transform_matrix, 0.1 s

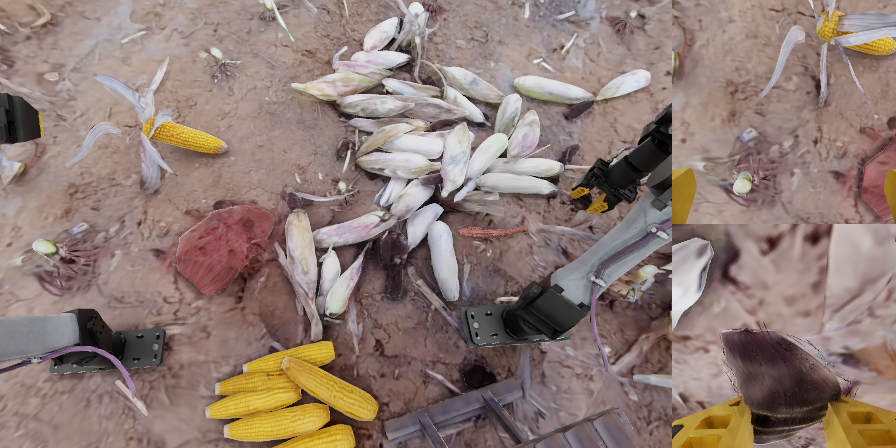R 264 -635 288, -10 20 -97, -75 -65 -6, 30. L 280 449 576, 48 1 -88, 2 -100 0, 93. Camera -81 -1 991, 41 -6 -91, -7 -100 4
right matrix: 0.649 -0.754 -0.102 0.264 -0.728 -0.655 0.203 -0.635 -0.220 -0.057 -0.974 0.288; gripper: 0.030
left matrix: 0.878 0.019 0.478 0.280 0.016 -1.000 0.010 0.449 0.478 -0.001 -0.878 0.576; gripper: 0.093

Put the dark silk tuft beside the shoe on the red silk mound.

right matrix: 0.630 -0.770 -0.098 0.264 -0.746 -0.636 0.196 -0.632 -0.214 -0.050 -0.976 0.313; gripper: 0.027
